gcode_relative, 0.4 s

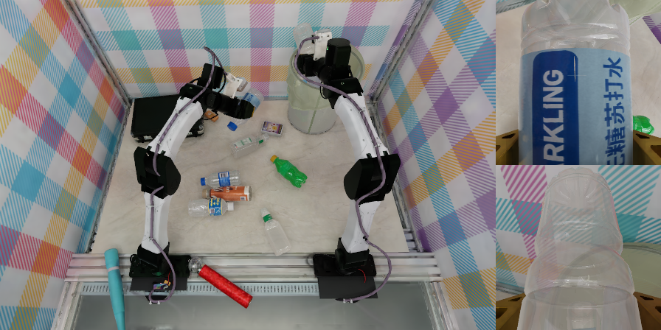R 595 -196 372, 93 22 -28, 24 -97 4, 61. L 487 20 232, 32 -67 -68, -61 -69 40, 61. Camera -159 -1 970, 50 1 -87, 0 -100 -2

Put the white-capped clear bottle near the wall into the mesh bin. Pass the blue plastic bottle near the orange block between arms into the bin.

T1 G91 G1 X19.3 Y-43.5 Z-13.9 A1.7 B-6.4 C-5.4 S38.0
T2 G91 G1 X-14.4 Y-20.2 Z28.0 A-8.6 B4.6 C1.7 S37.5
